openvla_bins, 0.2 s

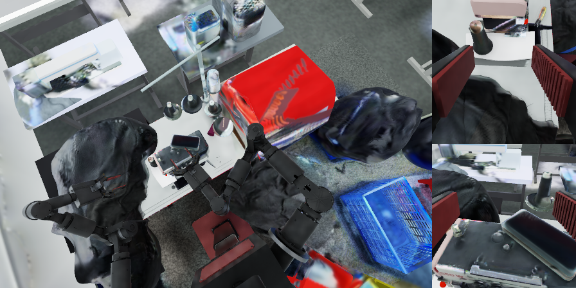R -190 50 1097, -60 -62 50, 77 -62 16, 85. L -478 188 1098, 54 -16 83, 55 81 -21, 56. Camera 1467, 0 -25 -97

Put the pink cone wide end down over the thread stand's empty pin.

128 128 128 128 128 128 254 130 128 127 128 128 128 169
